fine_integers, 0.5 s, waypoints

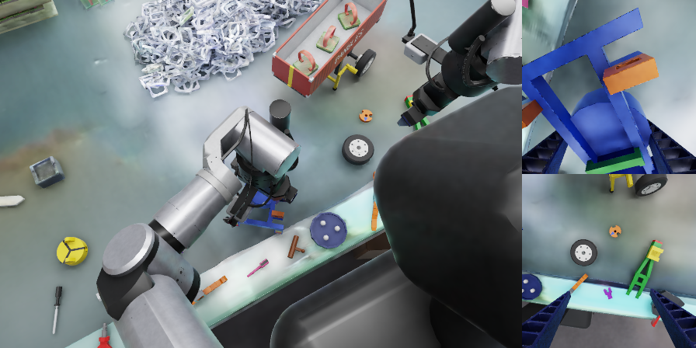R 304 -329 204, 26 5 -97, 18 -98 0, 103. L 345 6 48, -1 0 -100, 88 48 -1, 86. Camera 92 151 918, 31 -17 -94, -48 -88 0
30400,-32888,20361,-30793,-2766,-4081,10340,34460,622,4811,-16042,-26919,82,8607

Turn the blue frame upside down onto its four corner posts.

30392,-32895,20359,-30800,-2764,-4090,10340,34899,252,4972,-20703,-23570,31,4463
